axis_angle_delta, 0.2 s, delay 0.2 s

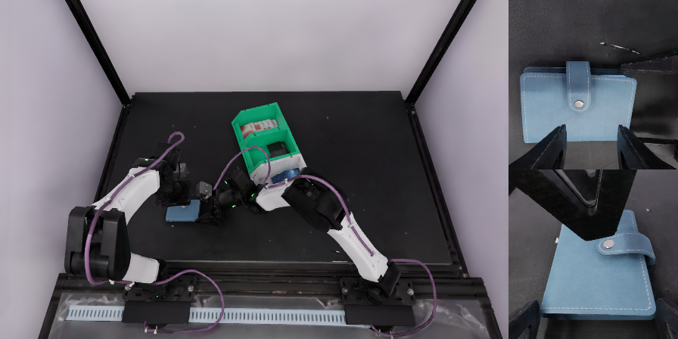R 246 216 18, -11 89 -44, 99 7 -12, 76. L 248 263 74, 13 -9 -99, 6 -99 10, 33. Camera -170 11 970, 51 3 -86, 2 -100 -2

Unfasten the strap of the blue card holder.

right position: -0.3 -0.2 -0.3; rotation: -0.39 0.84 0.36 1.3; gripper: 6.4
left position: -0.1 0.5 -0.7; rotation: 0.90 0.35 0.28 1.8; gripper: 3.2
